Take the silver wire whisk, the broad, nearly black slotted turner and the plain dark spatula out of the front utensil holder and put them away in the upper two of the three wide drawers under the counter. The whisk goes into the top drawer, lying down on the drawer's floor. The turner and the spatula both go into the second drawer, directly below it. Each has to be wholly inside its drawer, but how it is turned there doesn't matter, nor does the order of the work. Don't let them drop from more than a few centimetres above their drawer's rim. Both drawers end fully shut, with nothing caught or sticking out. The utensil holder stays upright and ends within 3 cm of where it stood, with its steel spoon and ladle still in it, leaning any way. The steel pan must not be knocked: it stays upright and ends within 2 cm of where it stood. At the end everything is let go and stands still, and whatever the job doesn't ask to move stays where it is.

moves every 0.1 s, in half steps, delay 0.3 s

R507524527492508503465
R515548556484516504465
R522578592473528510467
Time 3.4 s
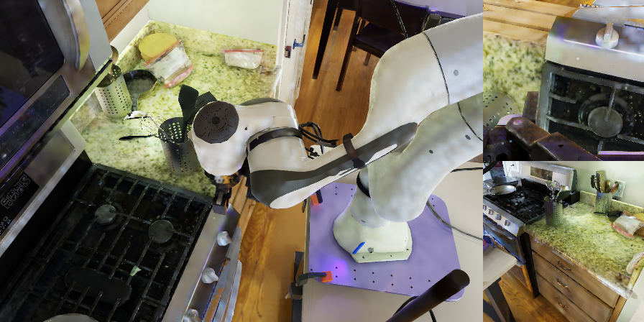C554 R488688364502596527478527406088e602589355

R528596617468534513478
R531606628463536514487
R532608630462536516500
R529608627462538516500
R528610628462538516500
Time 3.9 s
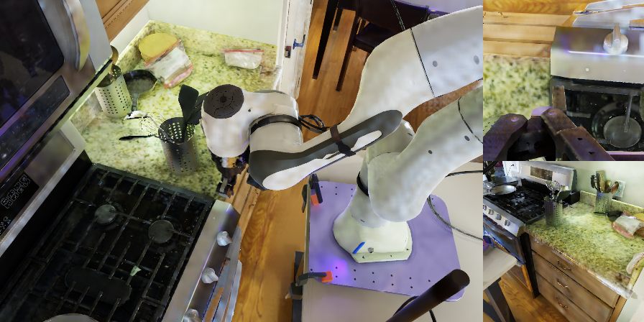C554 R492699377503599516465516408055e601589357

R525610628463538514500
R524612633465538513500
R524614638469536514500
R524616644473536513500
R524616650477534512475
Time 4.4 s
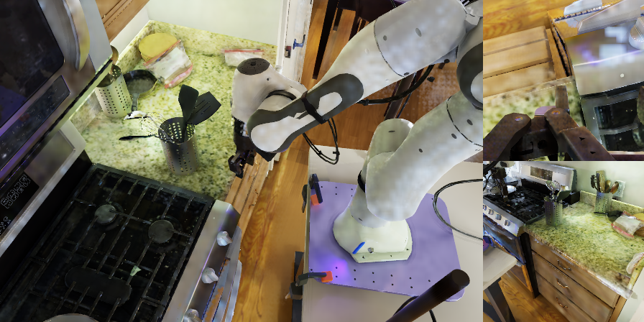C554 R499718400494599491442489419053e591587364

R523618654483532509475
R523620657489530509478
R525624657493528507488
R533624655494528509500
R534624654494526509500
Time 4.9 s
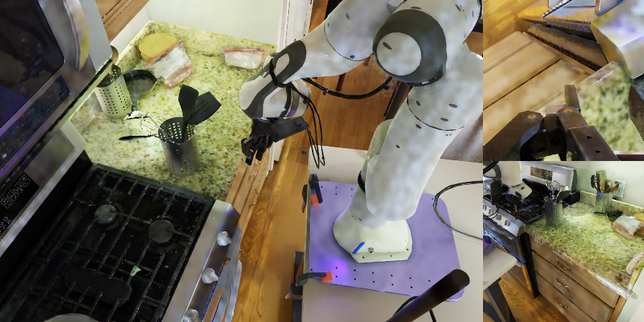C554 R507739425478594474426466442031e566590380

R535622652494526511500
R532622650494526514500
R531622648494528514500
R528622648496528516500
R525616640496526516500
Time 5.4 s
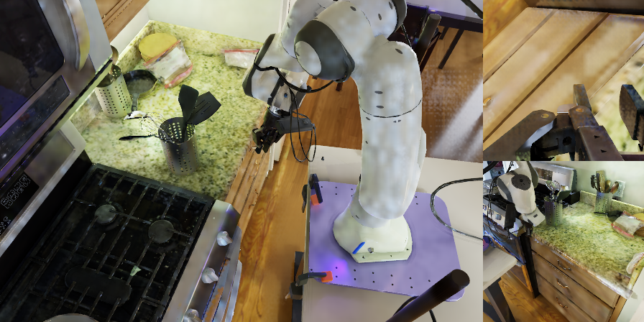C554 R514757448469592476418461457028e545602395

R521610633497524514500
R514590609499520513500
R506572590499516513500
R496546561499508510500
R489524540500504508500
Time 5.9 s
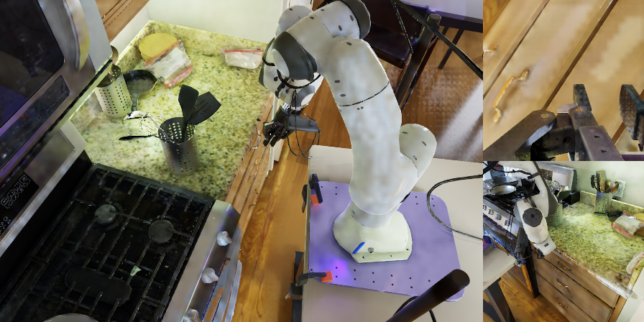C554 R523776471459589481415455474028e539620416

R486508526501502507500
R485500519503502506500
R486496514
R490496513
R493498510
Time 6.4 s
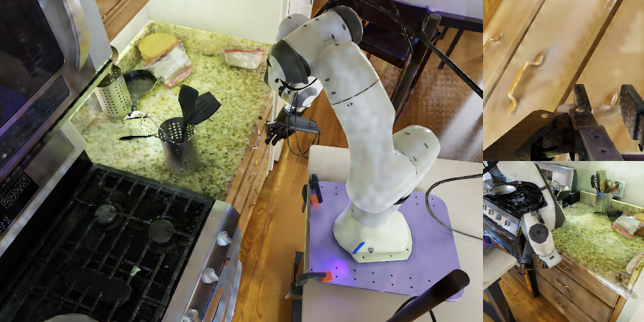C554 R524784479455588482415452478028e539630424

R497498506
R500500503
hold
hold
hold
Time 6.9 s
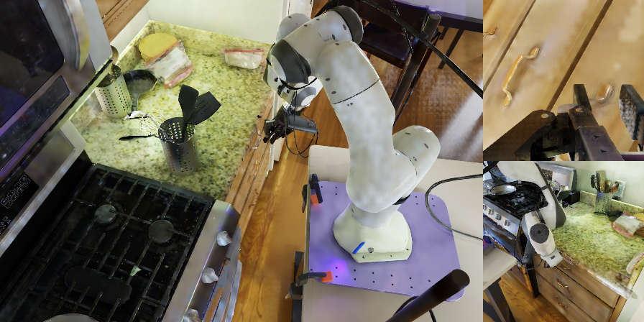C554 R523783480454587483416451479028e539630424

hold
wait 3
R507532507500506500500
R513564515499514501500
R521608524497524503500
R531640531496530501500
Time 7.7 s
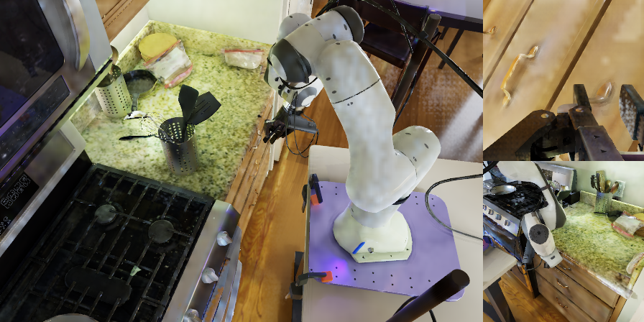C554 R523784481453587483416450479028e540633426

R534660536496534501500
R530668541499536501500
R516668544500542503500
R503666545501546507500
R488660544502548510500
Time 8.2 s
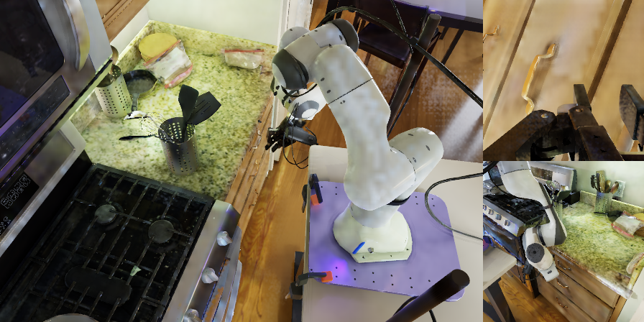C554 R526801483447584488416446494028e542645433

R481656543500548511500
R471638538501538507500
R465624536501528504500
R462600533503518500500
R461584529501510496500
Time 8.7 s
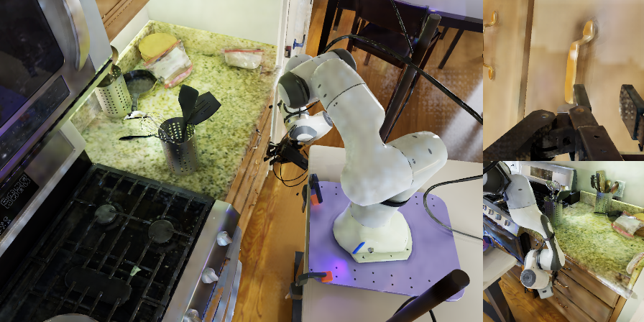C554 R524828488439579504423439519028e548670440

R468566524500506494500
R475554523499506493500
R483542517499504493500
R489536511497504492500
R496526507498502490500
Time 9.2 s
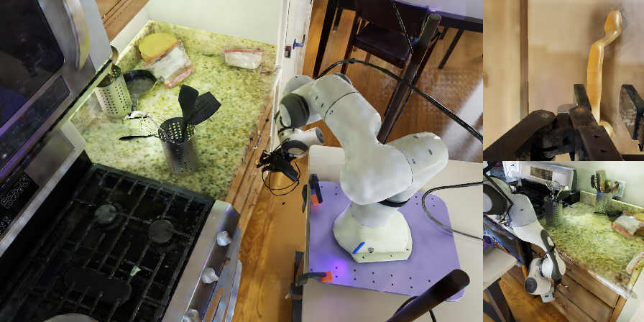C554 R517844491436576510427436524029e550687438

R499520504498502490500
R501514501497502492500
R503510500497502492500
R506510500496502490500
R506510500496502490500
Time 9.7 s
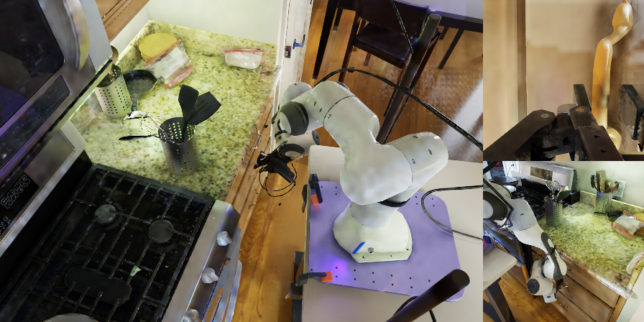C554 R515847493436576511428435524029e550693436

R503508497497500492500
R501506496497500494500
R501504496
R504502499
R506500500
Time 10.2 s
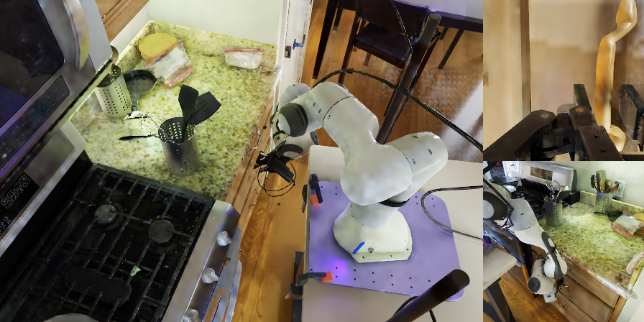C554 R515848493438578512426438526029e550693436

R504500501
hold
hold
hold
hold
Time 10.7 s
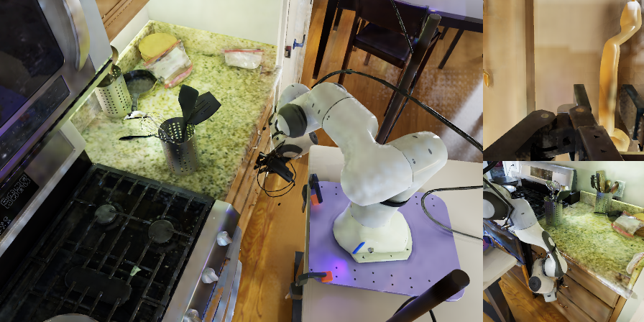C554 R515849493439579511425439526029e549694436

R500498500501500501472
R500498500501500501472
R500498500501500501474
R500500500500500500484
R504500499500500500489
R504500499500500500489
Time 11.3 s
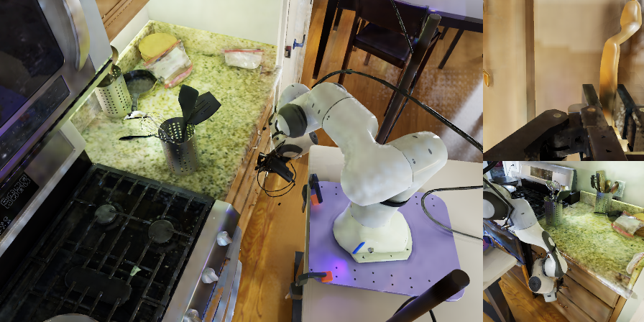C554 R515849493439579511425439526014e549694436

R504500499500500500489
R504500499
R504500499
R504500499
R504500499
R515500493
R528500488
R552500481500500497490
R575500472499500496490
R600500464497500492490
R621500456496500487490
R635500451494500483490
R644500448494500480490
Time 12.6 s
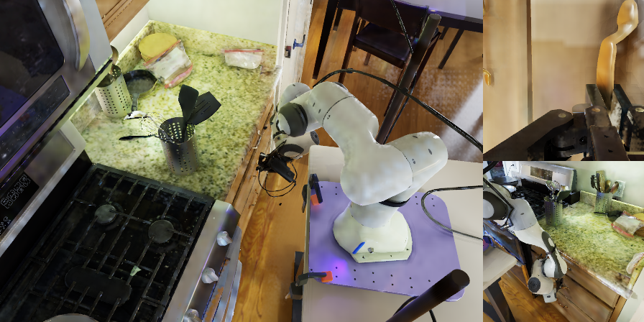C554 R517849492439578511426438526012e550693436

R647500448494500480490e536460524
R644500448496500479490e537464522
R642500449496500479490
R640500449496500479490
R635500451494498477490
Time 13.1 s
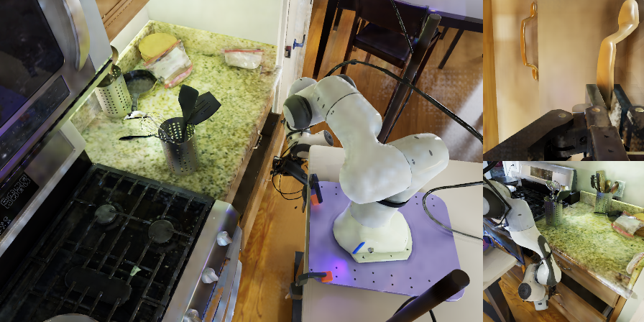C554 R534849486443582508422444528011e554688439

R632500451496498476490
R623500455496498479490
R614500458497498480490e528482511
R594500464497498483490
R579500471498500484490
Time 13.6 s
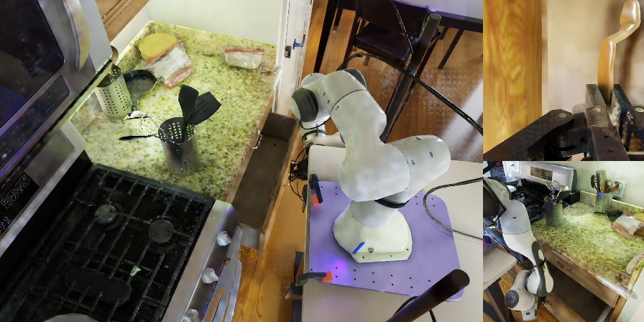C554 R554849479450587505418451530011e559685442

R555500478498500487490
R534500486500498489490
R520500491500498492519
R511498494501498493519
R510498493501498493519
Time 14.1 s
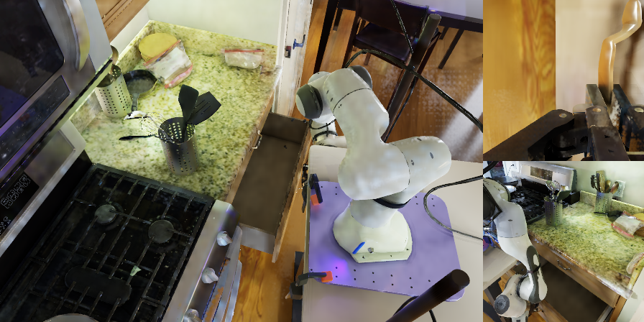C554 R568849475456590504415457531011e563683443

R503498494501498496510
R496496496
R493496499
R493494499
R494494500
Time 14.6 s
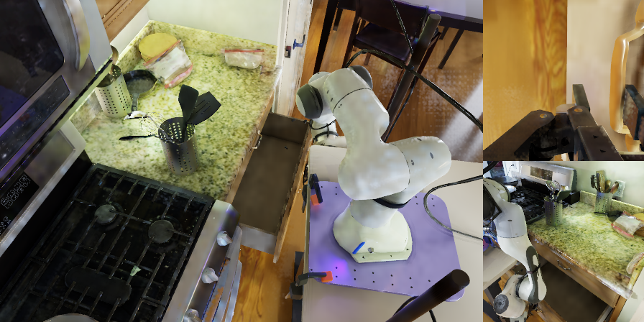C554 R571849474459591503414460531030e563683443

R496494501
R497492503
R499492504
R500494503
R499496501
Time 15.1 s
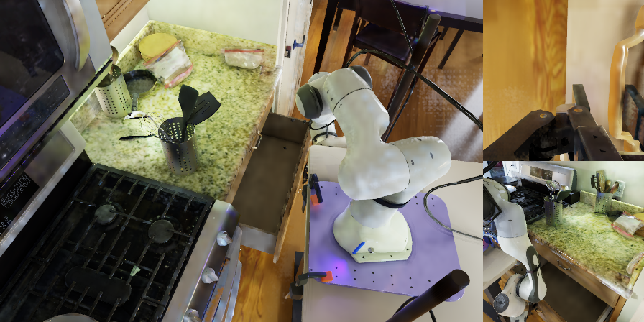C554 R570850473459591503413460530030e563683443

hold
hold
hold
hold
hold
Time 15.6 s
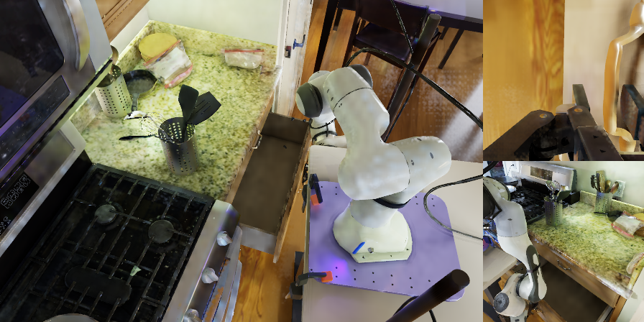C554 R570849474459591503413460530030e563682443

hold
R510484504
R520466505
R541448518496494496500
R561436529493488493500
R580430547484476485500
R587432557476468479500
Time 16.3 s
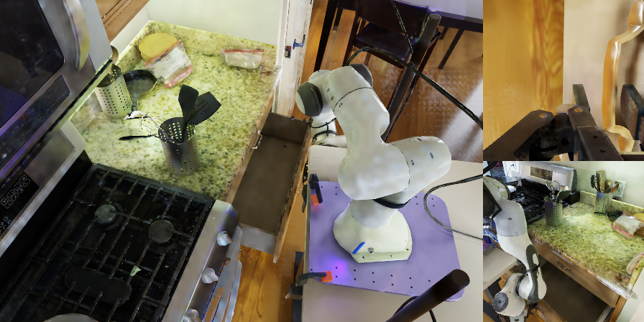C554 R571847474459591504413460530030e563681443

R550410549479468479500
R509394540483472480500e446426489
R465370519490476485500e431392479
R439350502493480487500
R432334489496484487500
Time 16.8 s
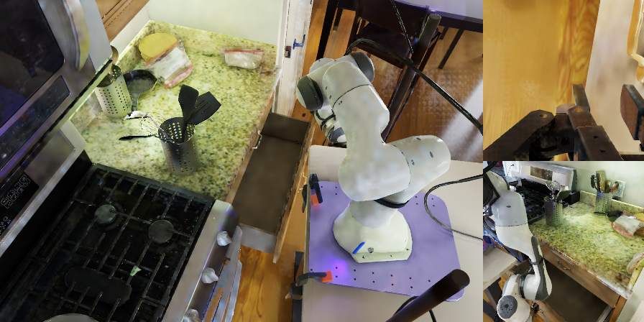C554 R585834484470595493406472517030e561672444

R431326482497488489500
R429326478496492490507
R429328475497494492507
R426330472497498494506e472346420
R423332470e484350414
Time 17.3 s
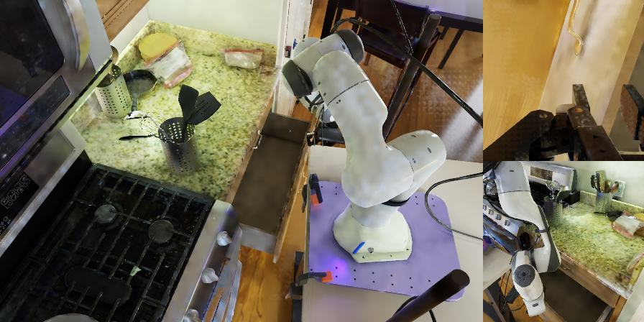C554 R573809489478597490402478503031e548652438

R421332470
R421332472496502499500
R419332474
R416334471496502501500
R415336470494502503500
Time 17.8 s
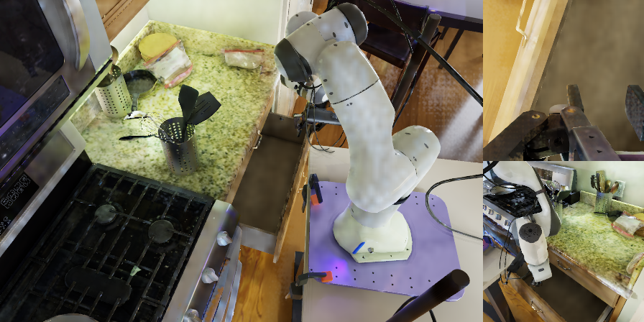C554 R557780488480598490402480499037e541628424

R413336468494502503500
R413338465497502506500
R412340464500502508500e581402400
R408344457506500514500
R406346456511500520500
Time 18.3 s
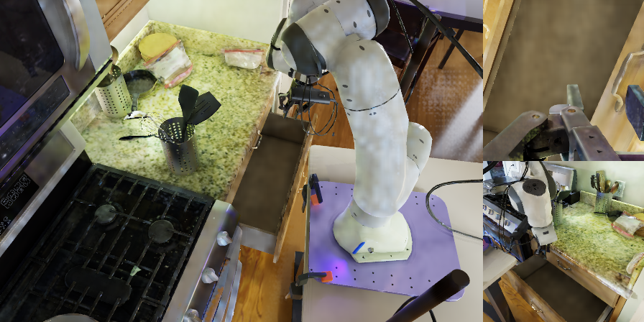C554 R540752486480598492402480497037e544608406

R405352454519496524500
R403358453526494528500
R399368454527488532500
R398378459526482534500
R395390467524472538500
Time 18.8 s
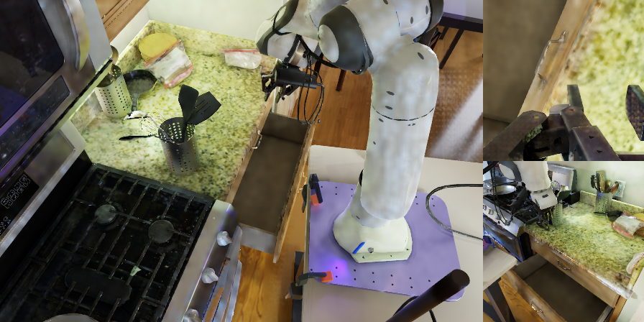C554 R520726481470595500405470491037e558593390

R392402478523464539500
R390412490524456541500
R388420497524452541500
R388426502522452538500
R393428509519452535500
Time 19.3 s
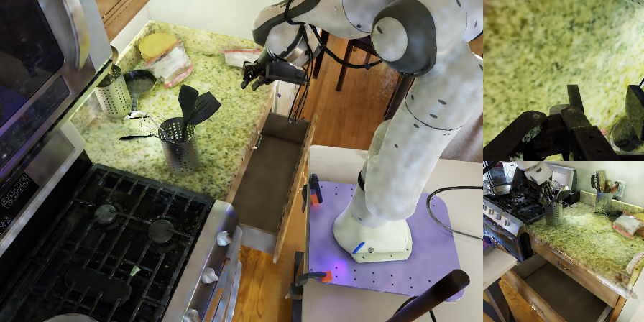C554 R500705474448585508418452470037e575588380

R411442516517460528500
R427456520513468521500
R452476523509480511500
R469490523504488504500
R480496523503492500500
